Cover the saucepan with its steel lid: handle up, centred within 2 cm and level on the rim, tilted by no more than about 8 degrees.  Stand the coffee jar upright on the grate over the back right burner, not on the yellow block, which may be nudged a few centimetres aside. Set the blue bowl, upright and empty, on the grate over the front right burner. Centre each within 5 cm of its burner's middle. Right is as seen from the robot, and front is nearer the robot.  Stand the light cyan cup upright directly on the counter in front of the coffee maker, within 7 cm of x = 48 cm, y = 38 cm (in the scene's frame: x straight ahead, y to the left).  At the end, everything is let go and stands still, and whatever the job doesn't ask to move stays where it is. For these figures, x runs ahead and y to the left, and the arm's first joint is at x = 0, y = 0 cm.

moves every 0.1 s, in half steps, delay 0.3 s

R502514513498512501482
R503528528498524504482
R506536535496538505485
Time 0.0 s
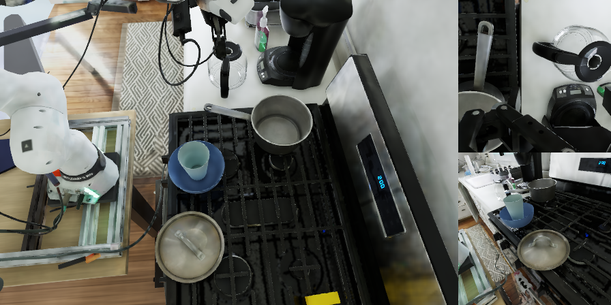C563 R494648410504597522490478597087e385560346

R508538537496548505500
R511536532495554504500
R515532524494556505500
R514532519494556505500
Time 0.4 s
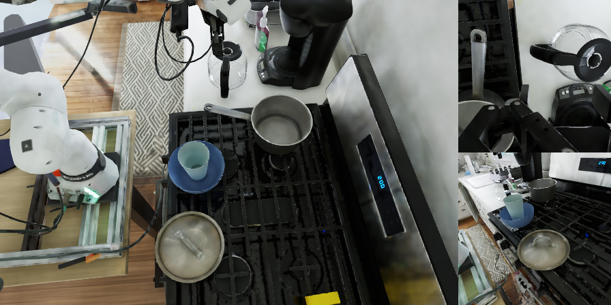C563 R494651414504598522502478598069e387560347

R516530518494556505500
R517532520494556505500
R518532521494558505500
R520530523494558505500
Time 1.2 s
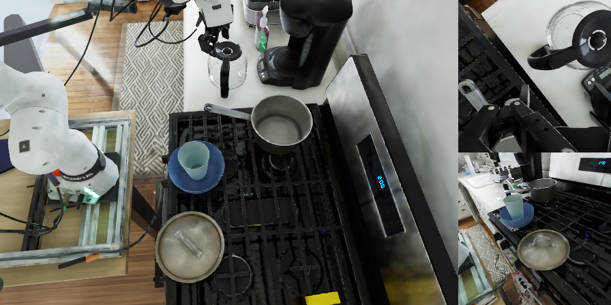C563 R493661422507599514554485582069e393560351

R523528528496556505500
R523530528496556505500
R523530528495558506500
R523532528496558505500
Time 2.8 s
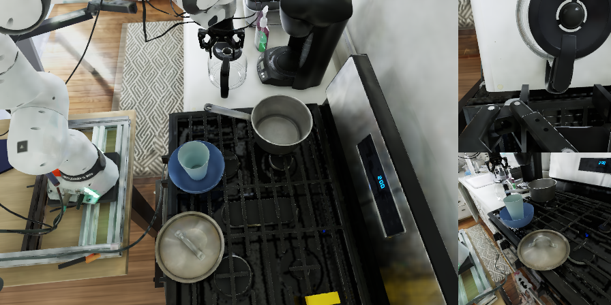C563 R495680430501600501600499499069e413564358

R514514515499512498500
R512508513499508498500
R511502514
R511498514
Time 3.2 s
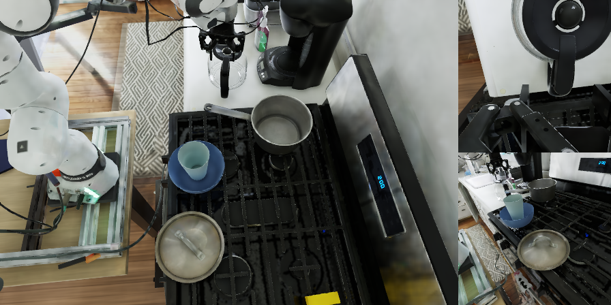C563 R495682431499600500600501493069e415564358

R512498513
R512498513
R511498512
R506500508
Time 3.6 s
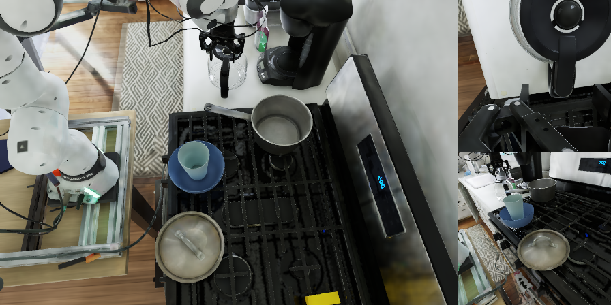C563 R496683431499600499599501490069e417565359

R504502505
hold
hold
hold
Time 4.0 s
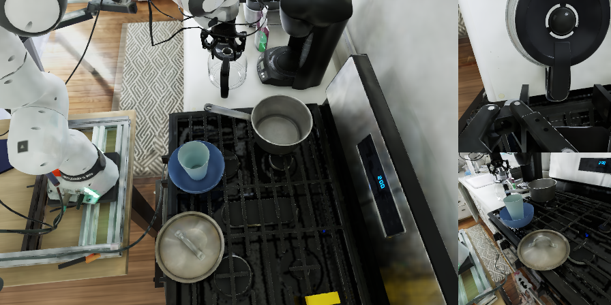C563 R497683432500600500599500489069e418565359

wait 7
R503524490500498500500
R506550485500496500500
R504550485
R499564488
R497564492
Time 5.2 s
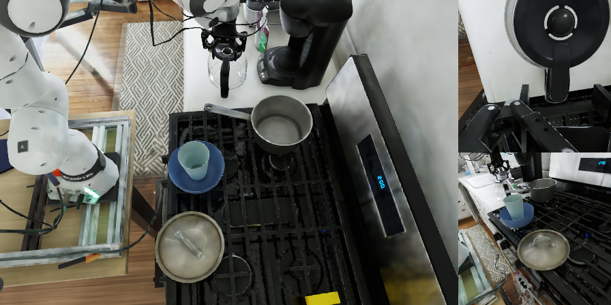C563 R497684433500600500599500489069e419566359

R496560495
R495552496
R495544496
R495538496
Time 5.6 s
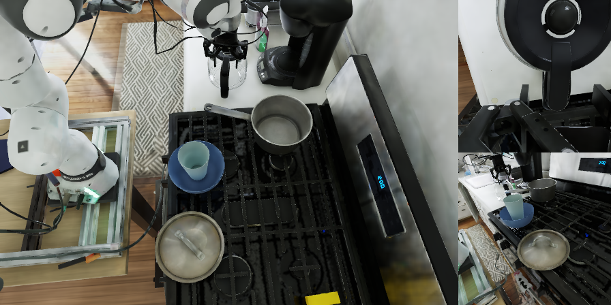C563 R498692431500600500600500491069e423567360

R495532496
R495528496
R495526496
R495526496
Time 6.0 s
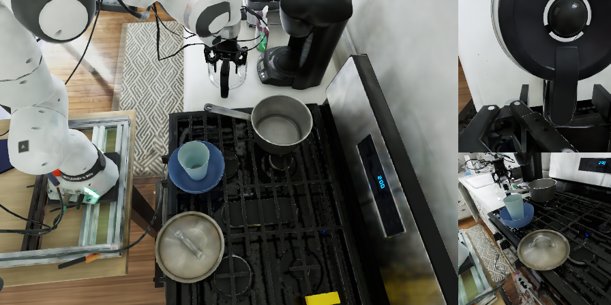C563 R498698431500600500600500491069e426569361

R496526495
R495520494
R495516494
R494510495
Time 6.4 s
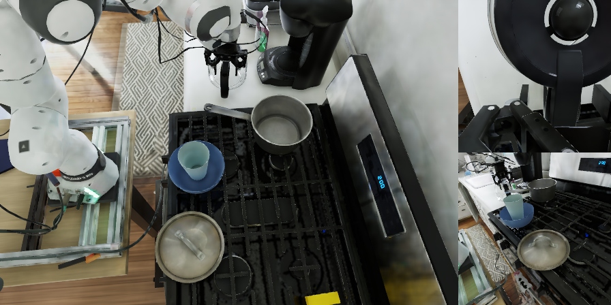C563 R498701431500600500600500491069e428570361

R494506495
R494506495
R494506495
R496504495
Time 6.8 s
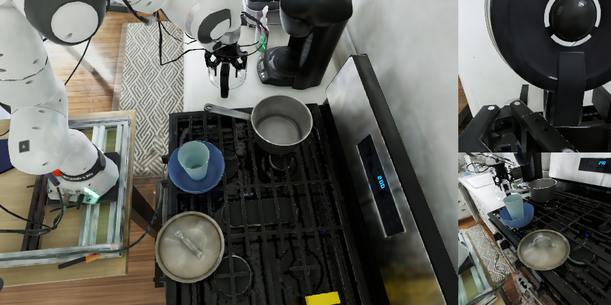C563 R498702431500600500600500491069e429571361

R496502495
hold
hold
hold
hold
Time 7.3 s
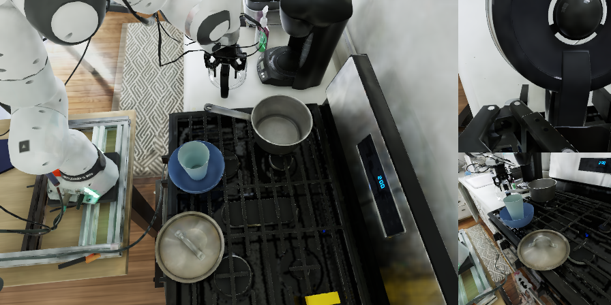C563 R498703431500600500600500491069e429571361

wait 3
R500498500500500500460
R499498498500500500460
R499500498500500500460
R499500498500500500460
R499500498500500500460
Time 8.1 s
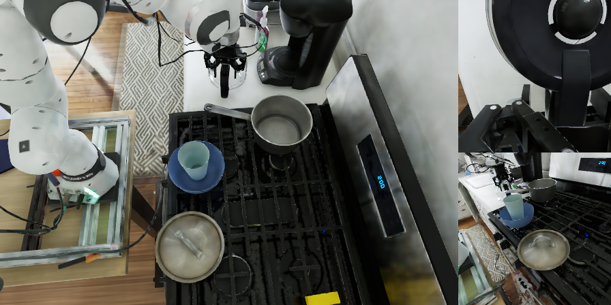C563 R498703431500600500600500491061e429570361

R500500500500500500464
R498500501500500500468
R498500501500500500468
R498500501500500500468
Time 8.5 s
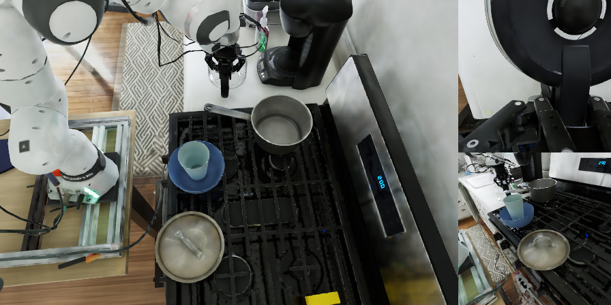C563 R498703431500600500600500491032e428570361

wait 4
R500482500
R500464500
R501428502
R500396500
R498364501
R498342504
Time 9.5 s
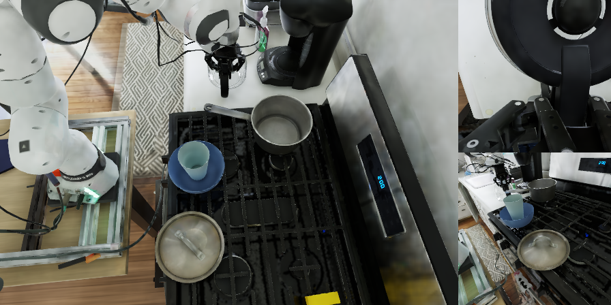C563 R498702431501600500600499491032e427570361

R498374507
R498414507504496505490
R496456508503496508490
R496480508503496508490
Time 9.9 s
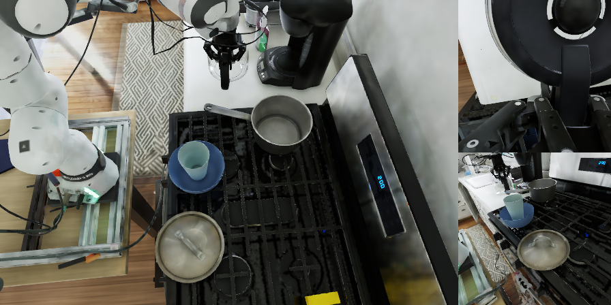C563 R498687430502600498599497489032e419566359

R497488510503496508490
R499488508503496508490
R502488509503496508490
R506488508
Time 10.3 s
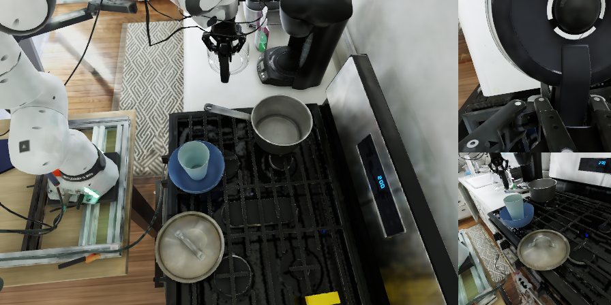C563 R498681430503600498599496490032e414564358

R508492507
R506498505
R502502503
R501504502
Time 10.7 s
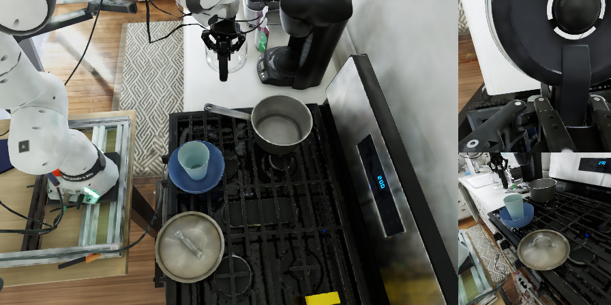C563 R497679430501600499600499491032e415564358

hold
hold
hold
hold
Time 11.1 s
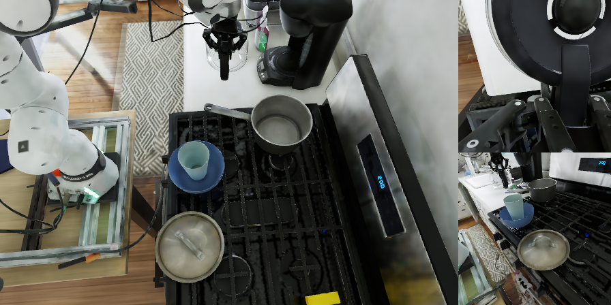C563 R498679431500600500600500492032e415564358

hold
R501468494
R502438489
R505414474499502498490
R508398457500504497490
R511406437500506497490
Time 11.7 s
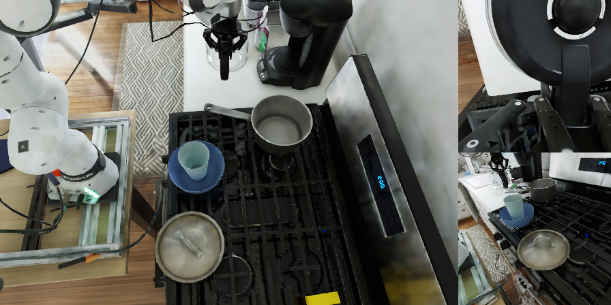C563 R498678431499600500600501492032e415564358

R513420423500506497490
R516440411500506497490
R517456405499506498490
R516470401499508498490
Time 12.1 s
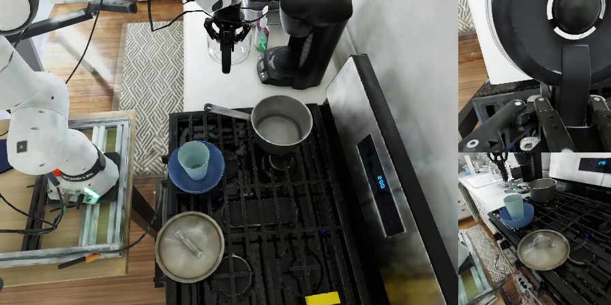C563 R500666427499600500599501490032e410563356

R513482398499508498490
R512490396500508497490
R510496393500508497490
R508500394500508497490
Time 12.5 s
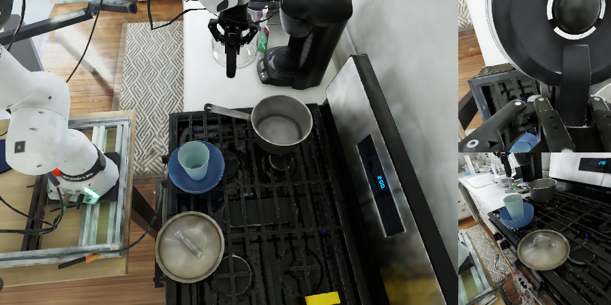C563 R504658414499600500599501487032e405561354

R508502394500508497490
R508502397500508497490
R509502396500508497490
R511502397500508497490
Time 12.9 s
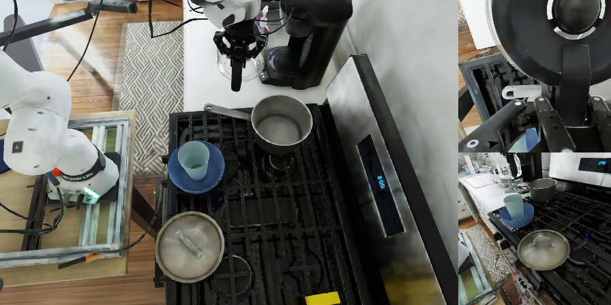C563 R508657400499600500599501484032e402561352

R511502397500508497490
R512504399500508497490
R512504399500508497490
R512504399500508497490
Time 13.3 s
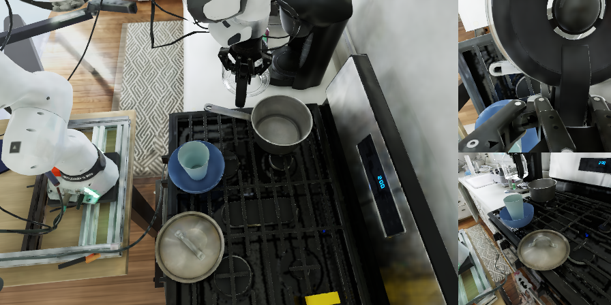C563 R511658386499600500598501480032e401560350

R512504399499508496490
R512504399499508496490
R512506399498508497490
R515506399498508497490
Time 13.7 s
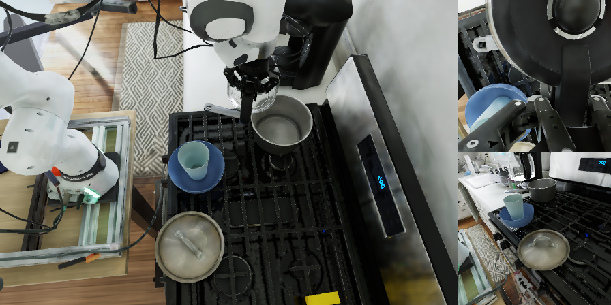C563 R515658372498600501597502477032e401560348

R516508398498508497490
R521508397498506497490
R524510395495506496490
R529510396495506496490
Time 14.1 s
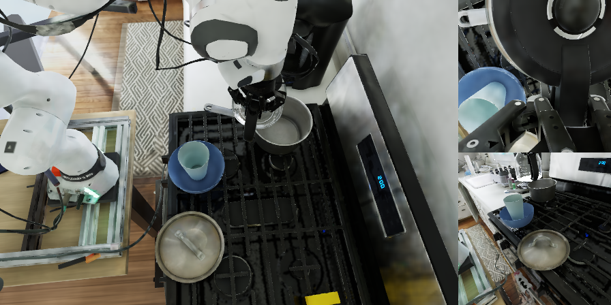C563 R517658360499600501596502473032e402560347

R534508395495506496490
R537508395495506496490
R538508394495506496490
R540508393493506498490
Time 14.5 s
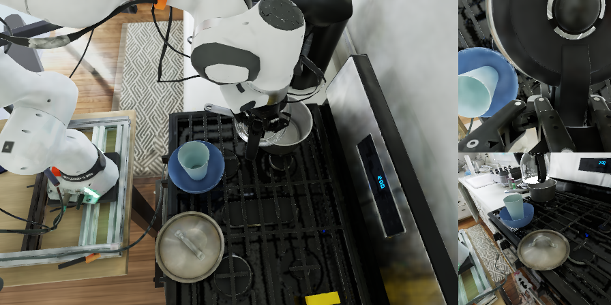C563 R518658344499600502595502469032e403560345

R540508393493506498490
R540508393493506498490
R537508392493506498490
R536508391493506498490
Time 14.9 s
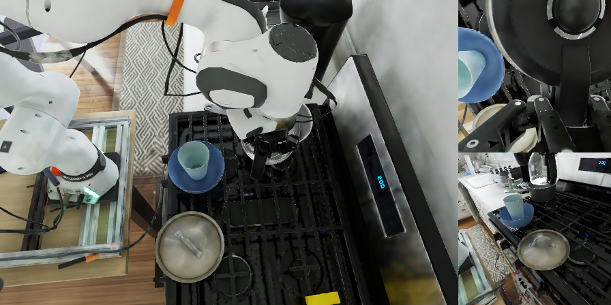C563 R522659331499600503594502466032e407561343

R536506391493506500490
R536506391493506500490
R536506391493506500490
R531508392494506502490
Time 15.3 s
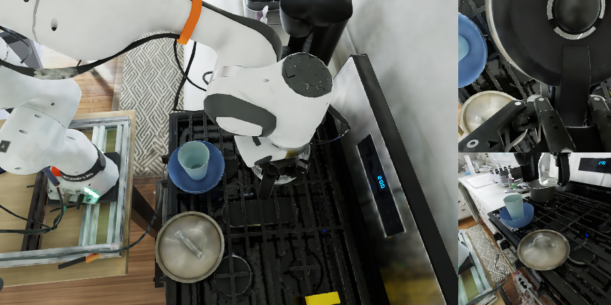C563 R526659319500600503593501463032e411562340

R529508391494506502490
R529506391495506504490
R528506394495506504490
R529508396495506504490
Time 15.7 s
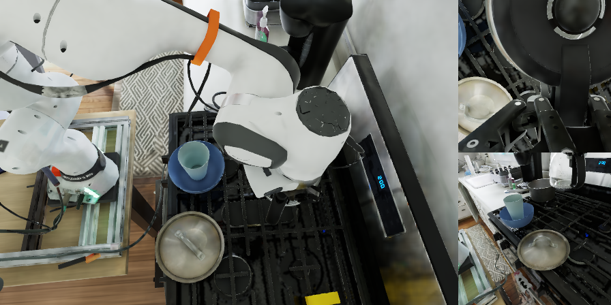C563 R530659302501600502591500459032e418564336

R531512397497508502490
R529518398497508502490
R530524400497508502490
R531534404500506503490
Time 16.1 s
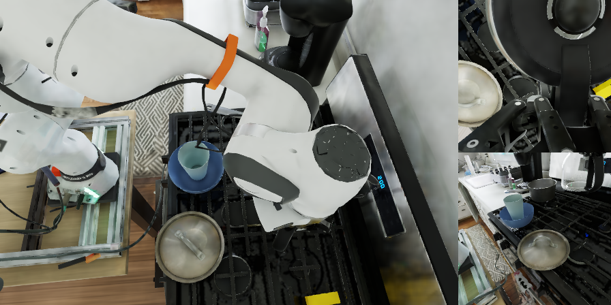C563 R534660288501600501590499456032e424567332

R532542409500506503490
R529554416501506502490
R529564421500506503490
R525576434498506501490
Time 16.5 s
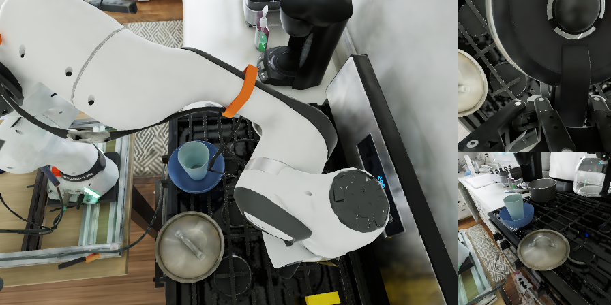C563 R537663274501600500588499453032e431571327

R524582442
R524586455
R522582463
R518568471
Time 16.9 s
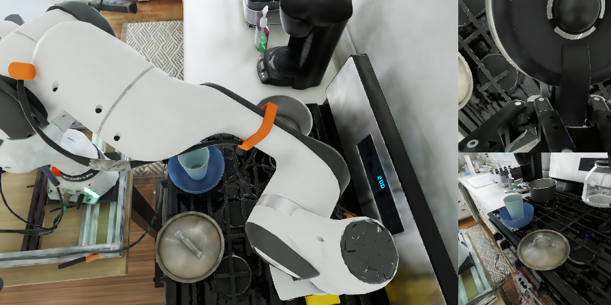C563 R539672264499600501587502451032e438577322

R515556476496502495490
R513544480496502495490
R510536483496502495490
R508530484496502495490
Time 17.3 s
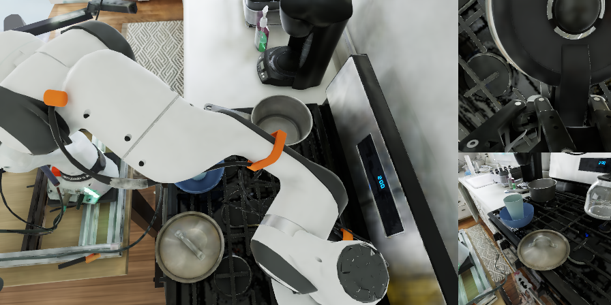C563 R540684261498600501587502450032e443582319

R508528487
R506522488
R505522486
R503522488
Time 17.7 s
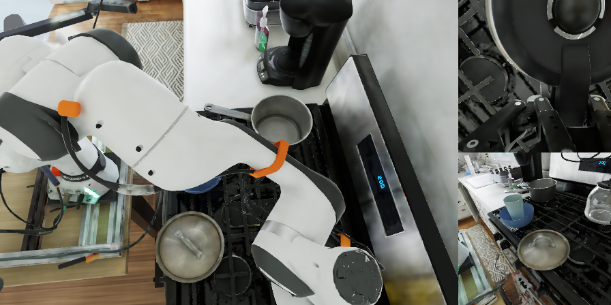C563 R541690260498600502586502450032e445584318

R503524488
R502522489
R502516489
R502510489
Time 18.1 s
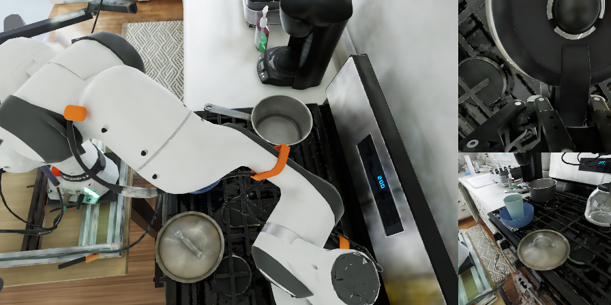C563 R541692260499600502586502450032e446585318

R502506489
R501504492
R500504490
R500506493
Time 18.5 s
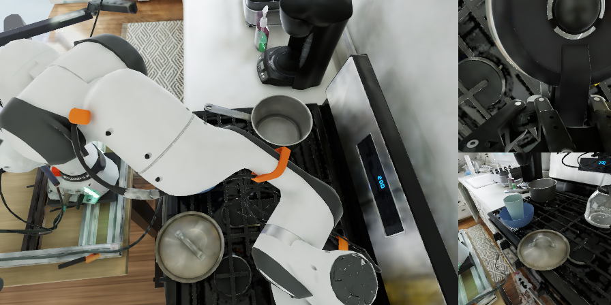C563 R542694260499600502586502450032e447586318

R498506497
R496504501
R498502504
R498502504
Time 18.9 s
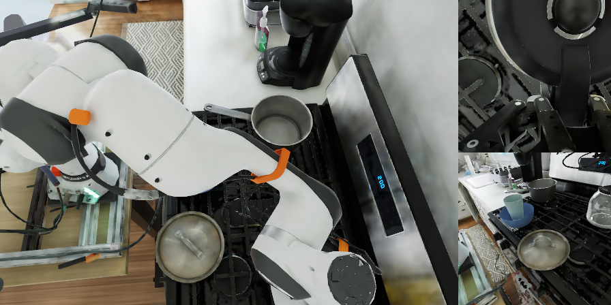C563 R542694259500600501586500449032e447586318

R498502504
R496502505
R495502504
R495500504
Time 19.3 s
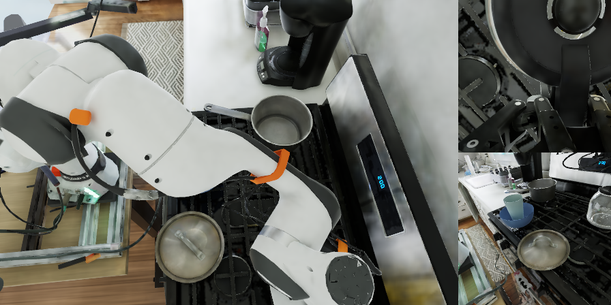C563 R542694258501600500586499449032e447586318

R495500504
R497500502
hold
hold
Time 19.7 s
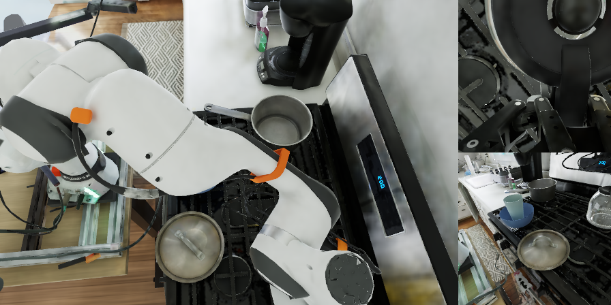C563 R542695258501600500586499450032e447586318

hold
R497500500498500501528
R499500498498500501528
R499500498498500501528
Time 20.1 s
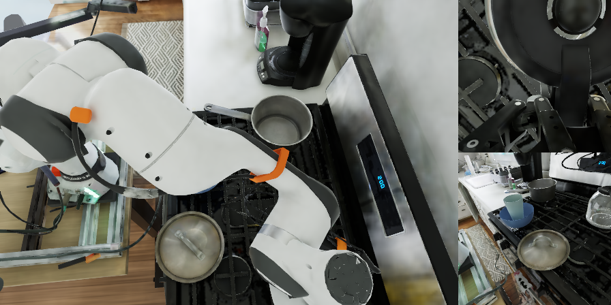C563 R542695259501600500586500450032e447586318

R499500498498500501521
R499500498498502501511
hold
hold
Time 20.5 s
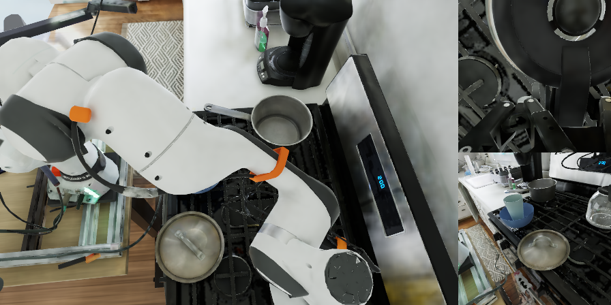C563 R542694259501600500586499450053e447585318

hold
hold
hold
hold
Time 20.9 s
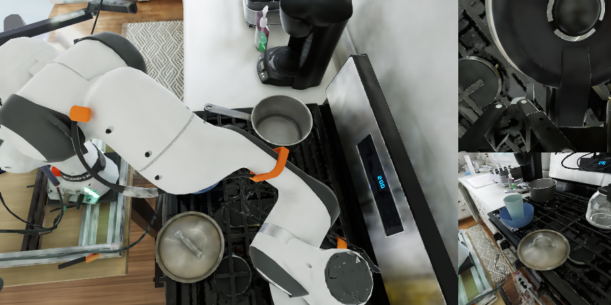C563 R542694259501600500586499449059e447585318

hold
hold
hold
hold
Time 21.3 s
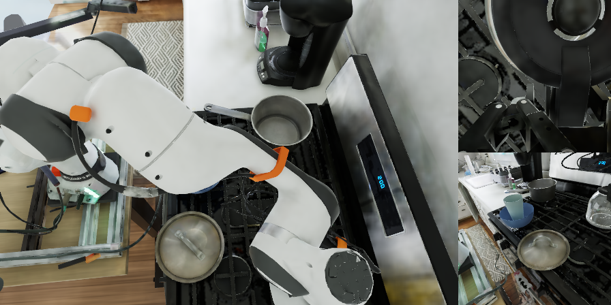C563 R542694259500600500586500449059e446585319

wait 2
R500470500
R500438500
R498406501
R495386504
R472396513502492503500
R451416521504486505500
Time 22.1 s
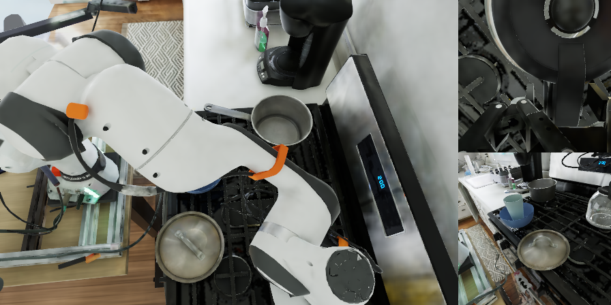C563 R542691258501600498586498449059e445584319

R428450531504472505500
R410478540504458505500
R398498547504450505500
R394506549504446502500
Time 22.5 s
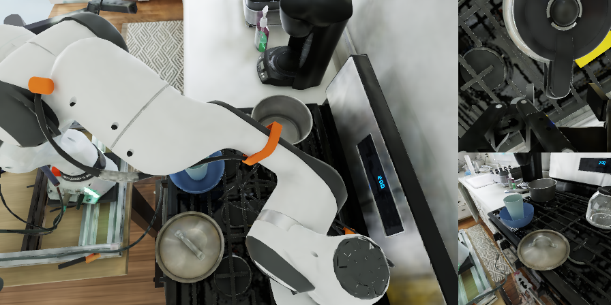C563 R540676259502600498587498451059e440578322

R396512548502444499500
R398514547502442496500
R399516545502442496500
R401516544502442496500
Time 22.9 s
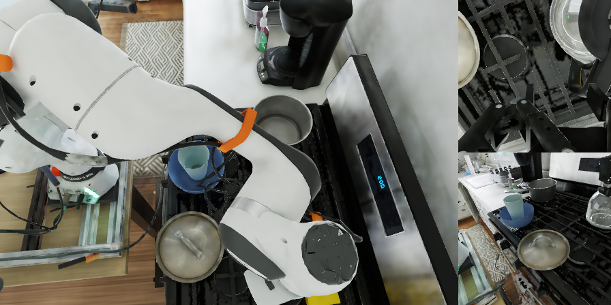C563 R529675264499600499595501468059e432573325

R401516541500444497500
R403516540500444497500
R404518539499442496500
R405518536499442496500
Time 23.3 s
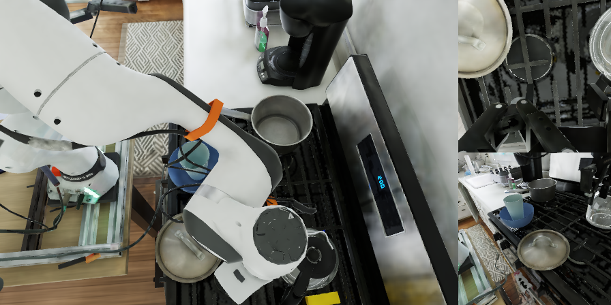C563 R513679271498600500600502497059e421566329

R405518536499442496500
R405518533499444496500
R407518532499444496500
R408520531499444496500
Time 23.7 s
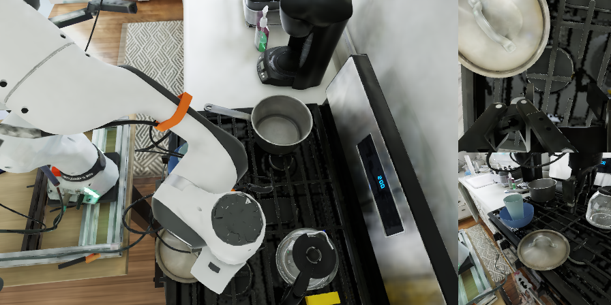C563 R500683277498600500597502524059e411563333

R433510520499458496500
R440512517499462496500
R450510513499466496500
R453514510499466496500
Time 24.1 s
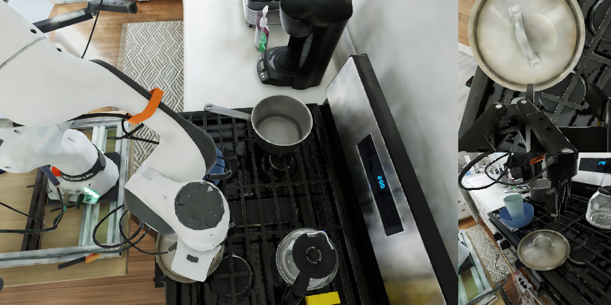C563 R488686282498600500589502545059e402561336

R464510505499474496500
R471510502499480496500
R479510498498486497500
R482512496498488497500
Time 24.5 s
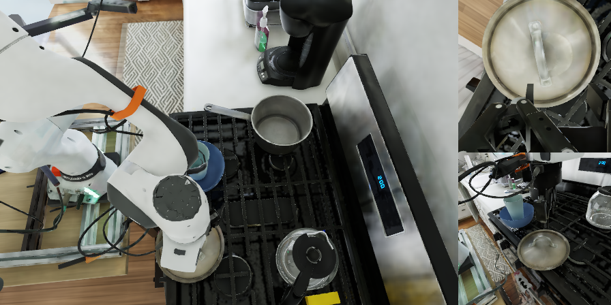C563 R479690286498600501580501560059e396560338

R485512494498490497500
R487510492498490497500
R487508490498490497500
R487508490498490497500
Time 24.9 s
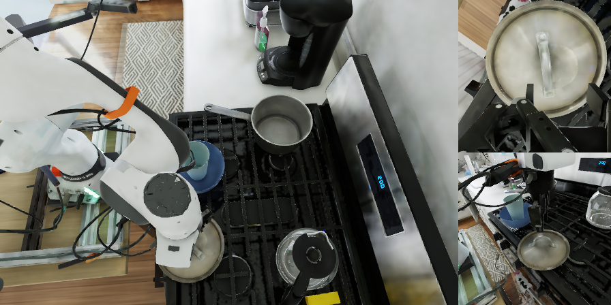C563 R475692288498600501576501565059e393560339

R488506491499492496500
R492502489499494496500
R496498488498494497500
R499494486498494497500
